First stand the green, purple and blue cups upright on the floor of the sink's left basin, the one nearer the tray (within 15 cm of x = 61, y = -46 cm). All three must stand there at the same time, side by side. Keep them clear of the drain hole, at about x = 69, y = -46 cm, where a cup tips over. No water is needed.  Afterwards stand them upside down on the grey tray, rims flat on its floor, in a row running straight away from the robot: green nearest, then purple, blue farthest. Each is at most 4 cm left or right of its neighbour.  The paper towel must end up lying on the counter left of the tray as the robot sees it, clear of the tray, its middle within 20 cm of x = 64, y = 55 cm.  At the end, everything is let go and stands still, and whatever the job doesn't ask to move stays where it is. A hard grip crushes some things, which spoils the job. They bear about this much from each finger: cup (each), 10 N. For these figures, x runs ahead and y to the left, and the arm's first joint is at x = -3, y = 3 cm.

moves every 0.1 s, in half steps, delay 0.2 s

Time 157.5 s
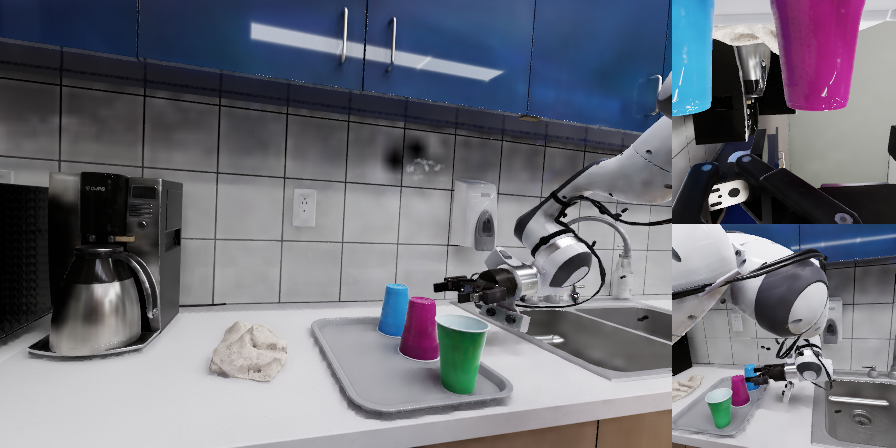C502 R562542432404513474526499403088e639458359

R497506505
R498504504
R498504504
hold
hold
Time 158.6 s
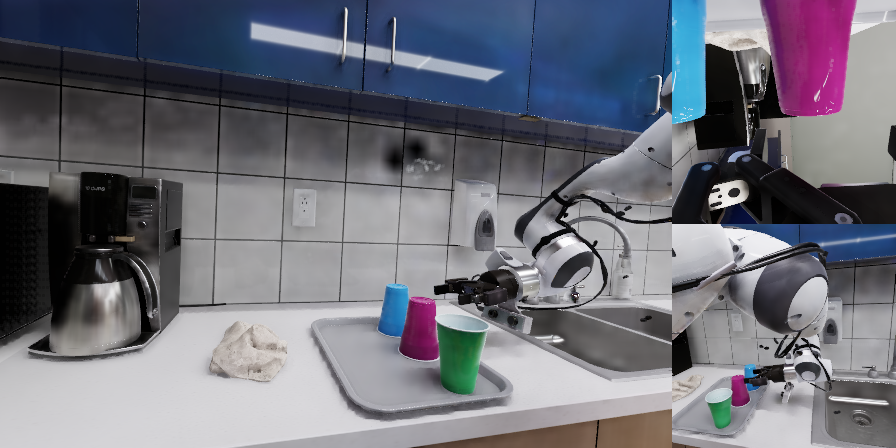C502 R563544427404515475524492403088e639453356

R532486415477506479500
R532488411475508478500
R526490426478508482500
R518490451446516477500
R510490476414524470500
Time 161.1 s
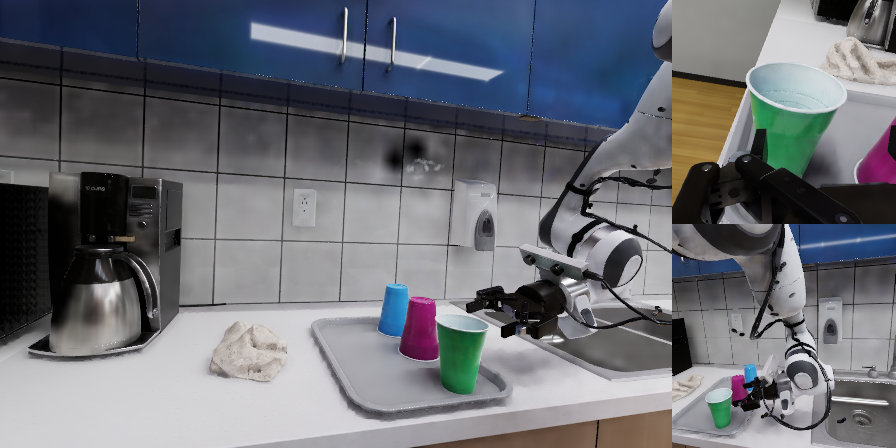C502 R571551403406524474471487595088e627437349

R501526494483506498500
R500522496486506497500
R499522497487504498500
R500520496487504498500
R500520496487504498500
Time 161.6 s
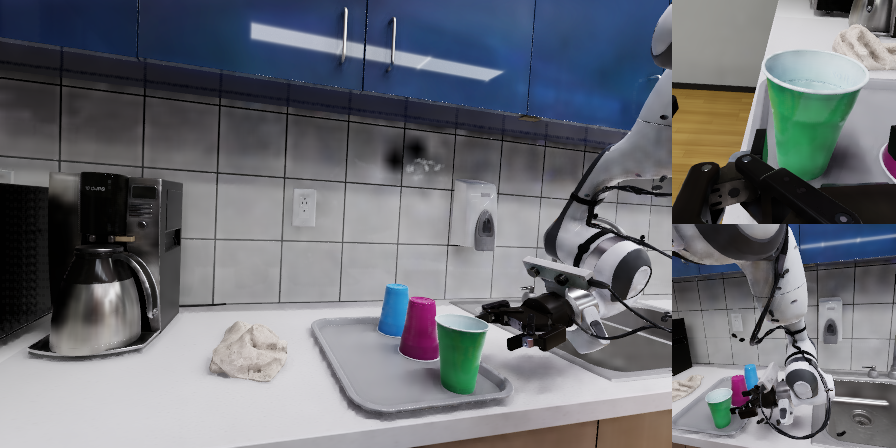C502 R572555400406524475473494596088e628439350

R502520496487504498500
R501516498491502500500
R499512502494502499500
R500510504
R499508506
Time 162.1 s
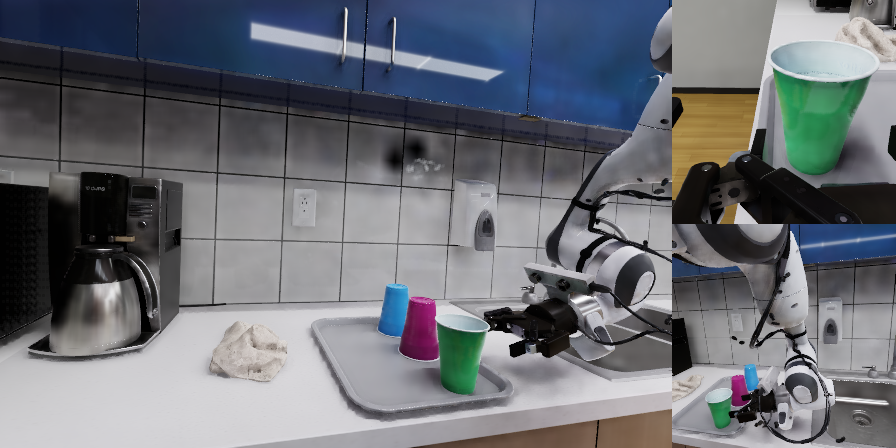C502 R572557398406524475474498597088e628439351

R499506506
R499506506
R499504506
R498502508
R498500508
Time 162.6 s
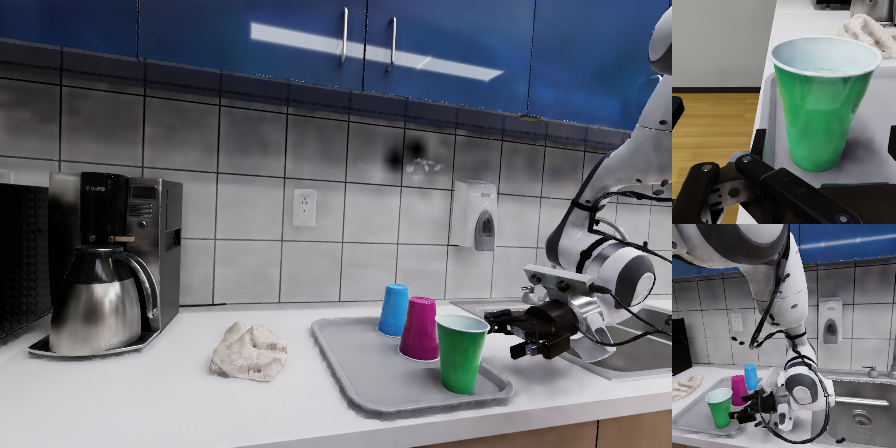C502 R572558398406524475474499597088e628439351

R499498511
R500498509
R499496506
R498496504
R497496501
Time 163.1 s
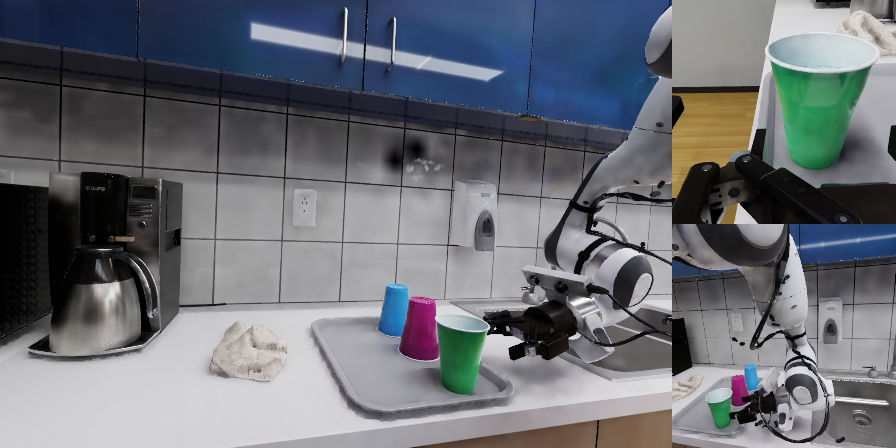C502 R572559399406524475474500597088e627440352

R498496499
R499496497
R499496497
R499496497
hold
hold
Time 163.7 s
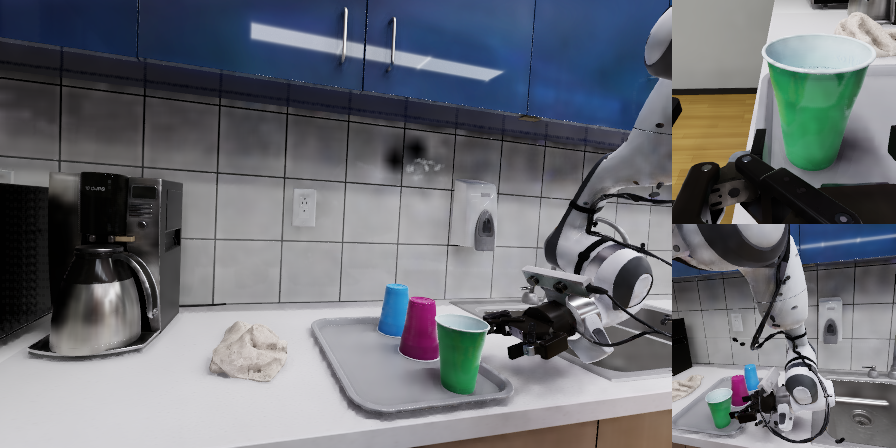C502 R572558399406524475475500597088e627440352

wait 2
R477514493
R452530485
R450532484
R436544477
R426550474
R444542478
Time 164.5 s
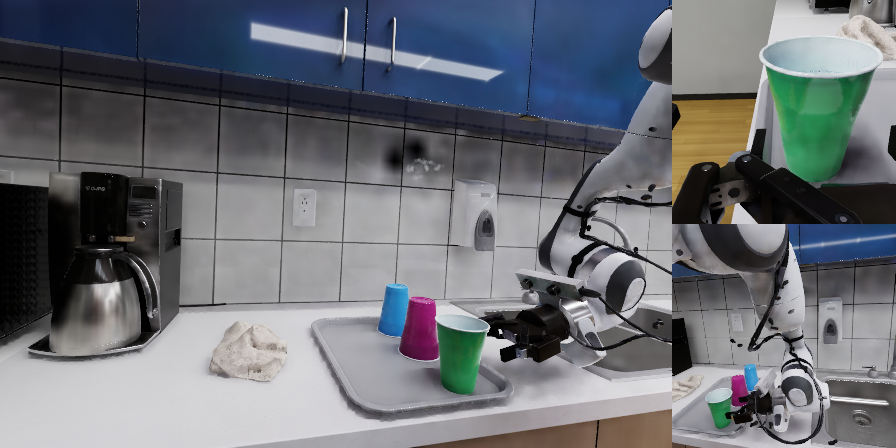C502 R566561398406522474474501597088e626442354

R448534478
R453528483
R466520487504502496485
R479516489504502496485
R488512492504502496488
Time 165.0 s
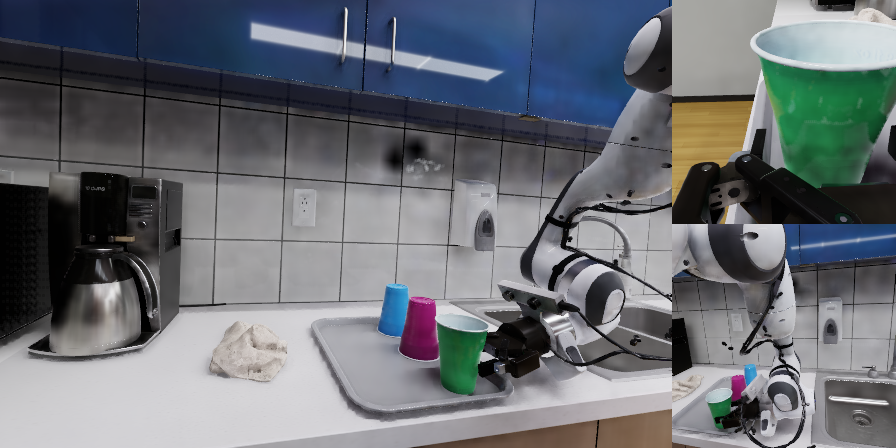C502 R557565395406521474474502597085e624444356

R495510493504502496500
R496510494504502496500
R496510494504502496500
R496508494
R498502495
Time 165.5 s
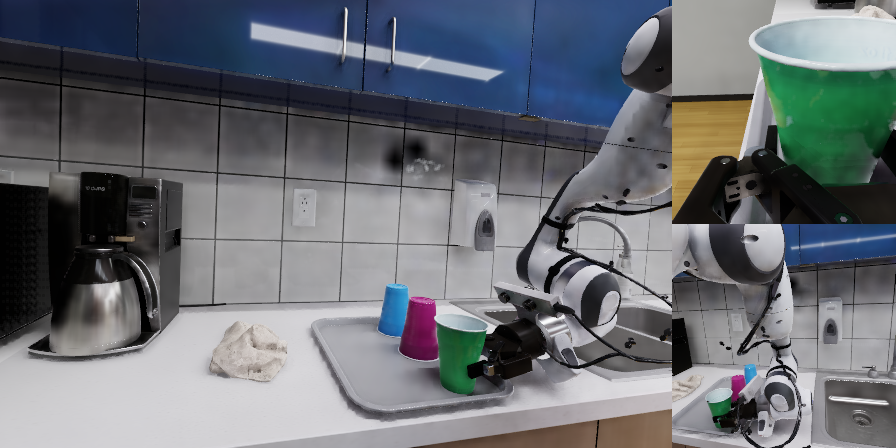C502 R555567394406522475474501597072e623444357

hold
R503494499
R504494500
R504464502
R502436501
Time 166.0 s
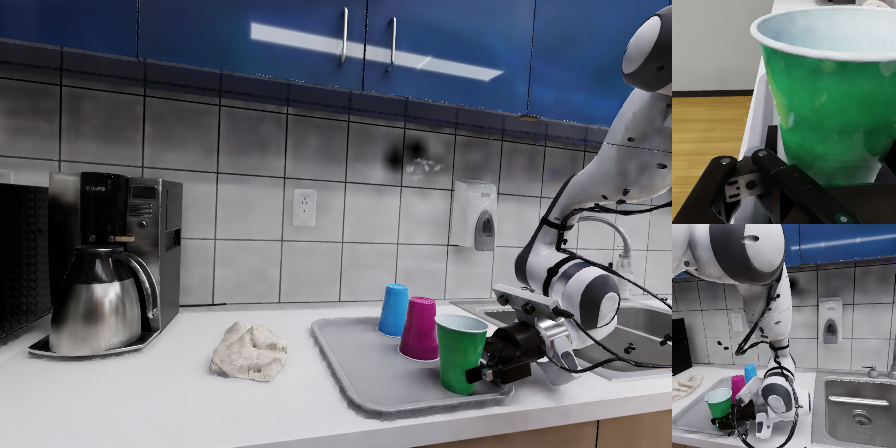C502 R555567394406523476475500597072e623442355

R500400500
R500374496
R499358493512494504500
R500352491525490508500
R499354488538488510500
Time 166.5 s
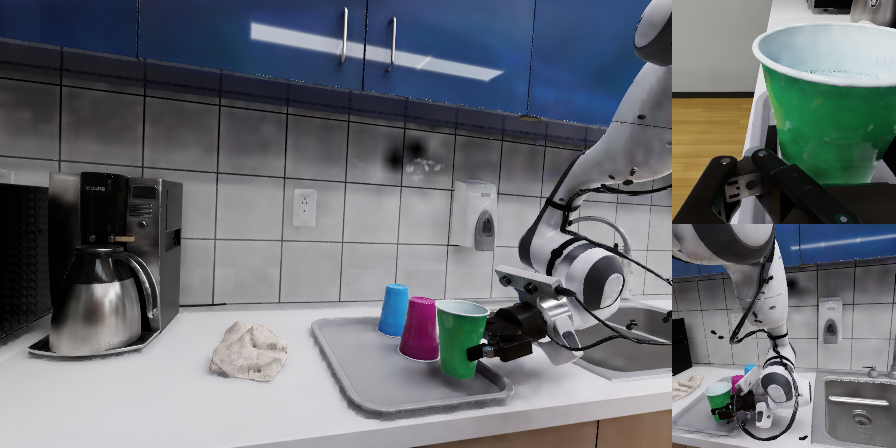C502 R555554395406524476475497597072e621435348

R499356488543488513500
R500396487576480523500
R500436487605472531500
R500468487623466535500
R498484490596472531500
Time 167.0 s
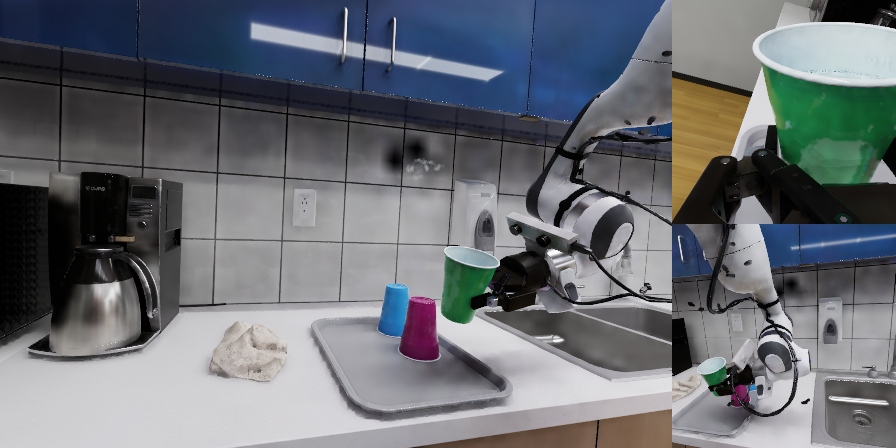C502 R555532396406526476467459585072e616423335

R498490495602470533500
R498488499614468535500
R497488501628464540500
R497488501598472532500
R496490503603470532500
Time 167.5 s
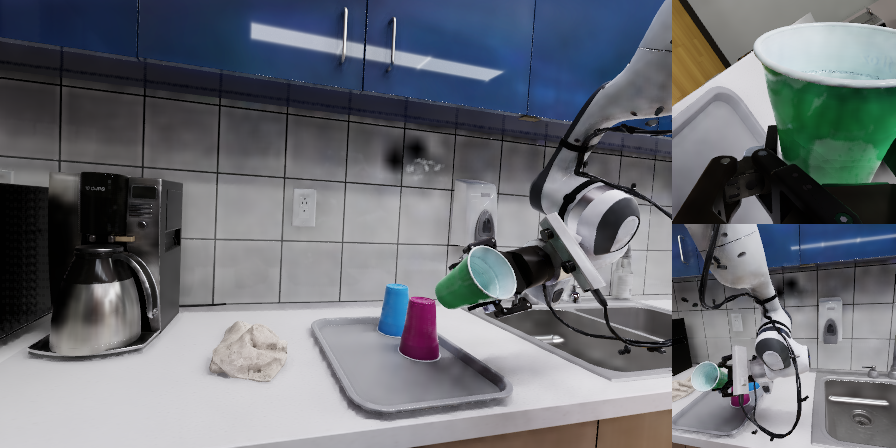C502 R555531394406526476468409527072e615421333

R496490503614468535500
R496492503629464538500
R498492504598472532500
R498494504603470532500
R498494504615466533500
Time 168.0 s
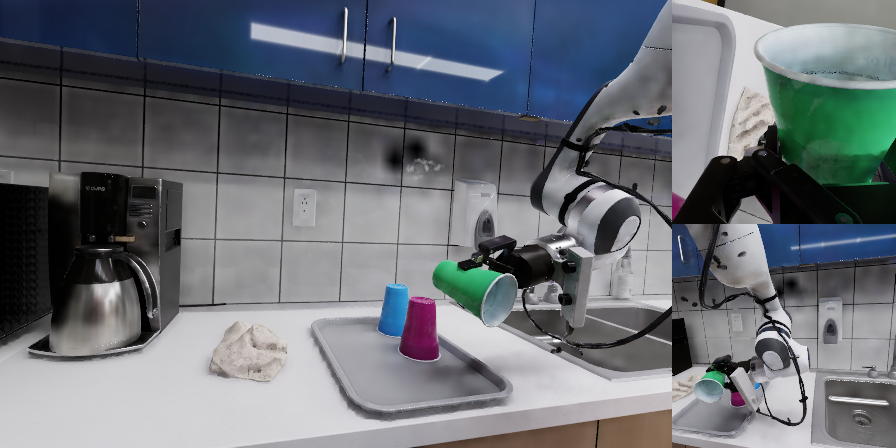C502 R555530394406525476487411455072e616421332

R498496504629462538500
R498496504599470530500
R500498504604470530500
R501500503617466534500
R501500503592472526500
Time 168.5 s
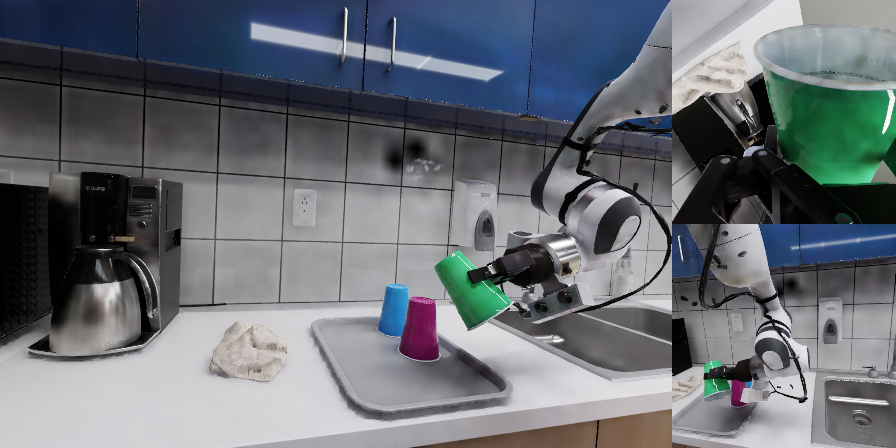C502 R555529393406525477512460409072e617421332

R501502503556480517500
R503502504527488509500
R503502504513492506500
R503502504507492504500
R503502504505494503500
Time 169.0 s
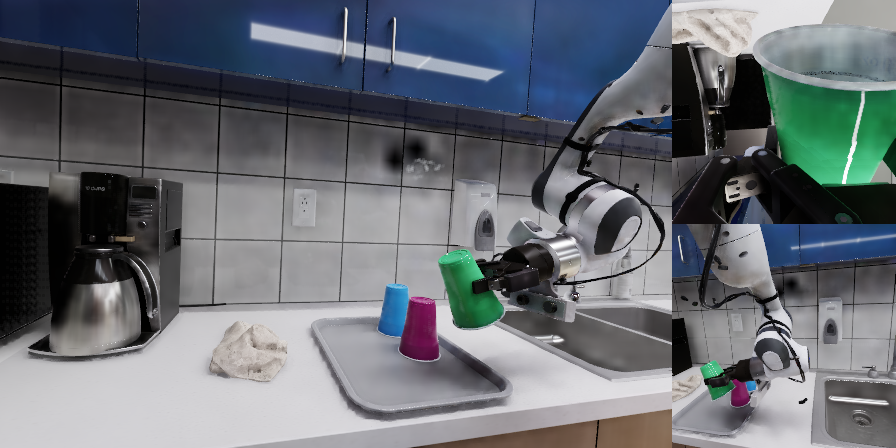C502 R555529393406524478523498403072e617422332

R503502504504494502500
R502500505
R502500505
R502498505
hold
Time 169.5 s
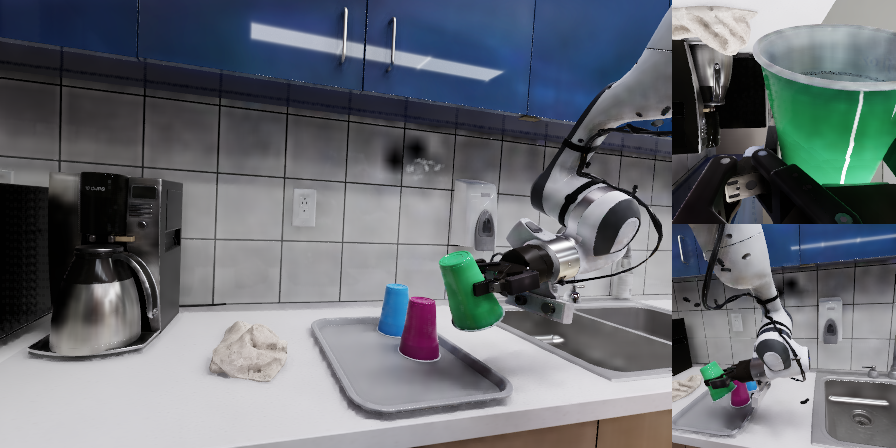C502 R555530393406524476525501403072e618422333

hold
R499496497
R500496496
R500496496
R485522499496500503500
R472548502496500507500
R471552503496500507500
R462572510496500507500
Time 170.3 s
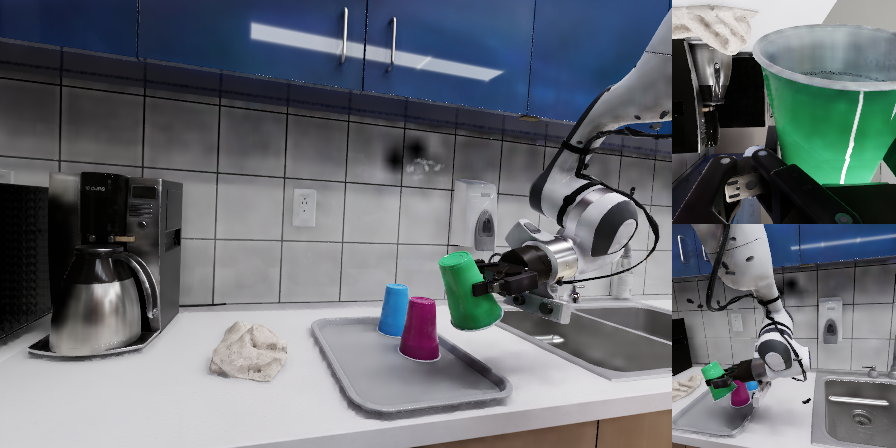C502 R554530393406523475526500403072e620424335

R456586516498502508500
R458582517499500506500
R453588519501500507500
R452592520501502507500e544586572
R461578520e543576557
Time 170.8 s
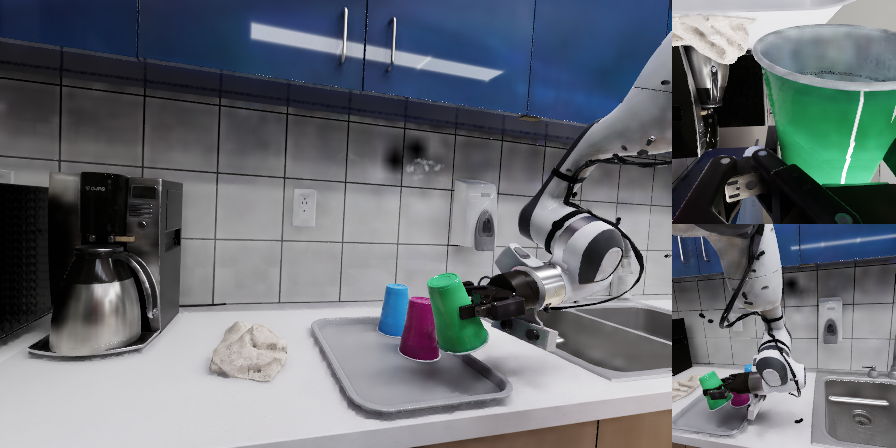C502 R548543394405516474526499403072e626434345

R482564518
R505550521500502504500
R528538521
R537530521
R529522513501502498515e530522502
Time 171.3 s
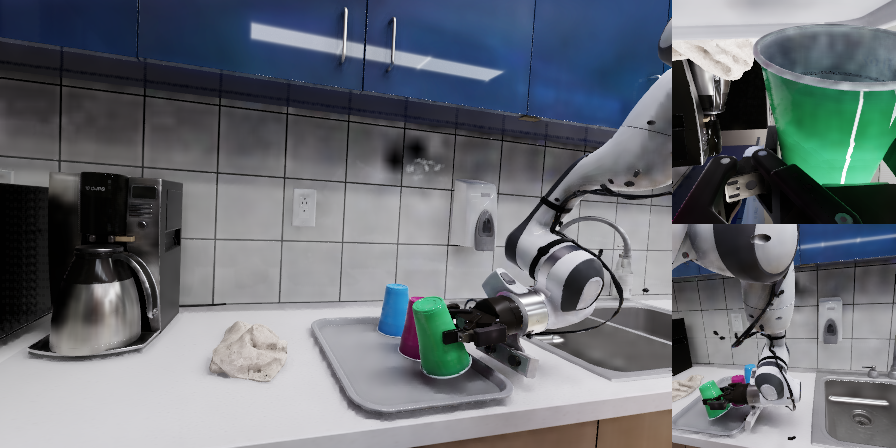C502 R546552397404513474526500403072e632443352

R517516506501500498515e522514500
R506512501499500497512
R498510499
R494510499
R494510499
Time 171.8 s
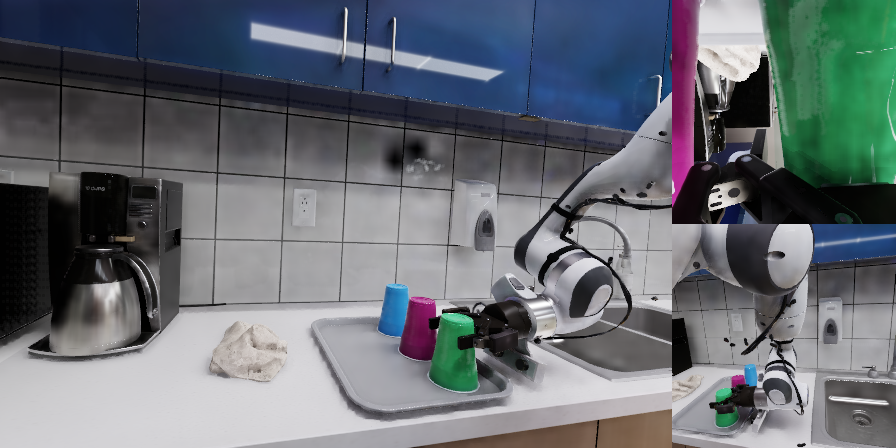C502 R549553398404512475525501403088e636446352

R496512500
R498510499
R499508497
R499504497
hold
